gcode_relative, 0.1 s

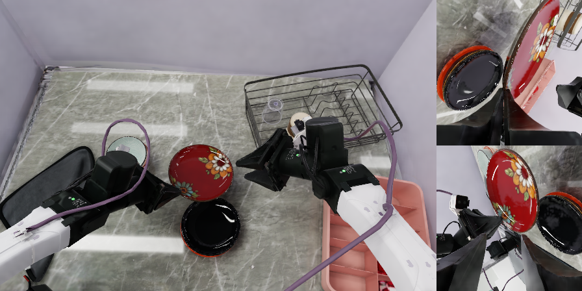R 310 -104 197, 43 71 -56, -27 -49 -83, 44. L 269 62 144, 55 -50 -67, 49 -47 74, 5. Camera 4 -38 827, 49 0 -87, 3 -100 2

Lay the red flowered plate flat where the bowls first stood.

T1 G91 G1 X0.2 Y-0.4 Z0.2 A0.1 B-0.2 C0.1 S43.8
T2 G91 G1 X-3.1 Y0.9 Z-4.1 A0.5 B0.7 C-0.4 S0.0
